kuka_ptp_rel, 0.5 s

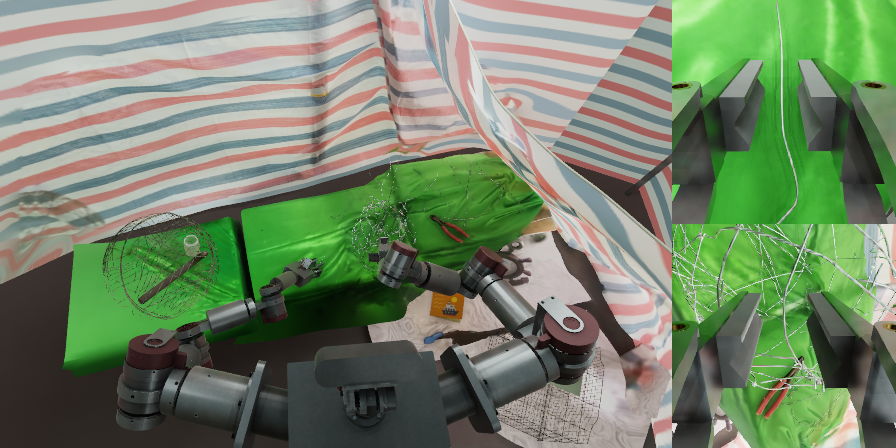R joints 157 -92 -138 -84 14 116 -28, 447 -148 205, 60 -12 -79, 80 2 60, 27. L joints 57 86 -25 -64 -4 40 -47, 480 90 23, 51 -41 -76, -63 -77 0, 20. Camera -84 47 1418, 46 -3 -89, -8 -100 -1

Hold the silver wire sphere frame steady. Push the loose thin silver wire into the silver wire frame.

R: PTP_REL {A1 0.31, A2 -0.41, A3 0.05, A4 0.41, A5 -0.08, A6 0.12, A7 -0.04}
R: GRIP(25.9)
L: PTP_REL {A1 0.21, A2 0.74, A3 0.13, A4 1.79, A5 0.73, A6 -1.19, A7 -0.45}
L: GRIP(18.7)
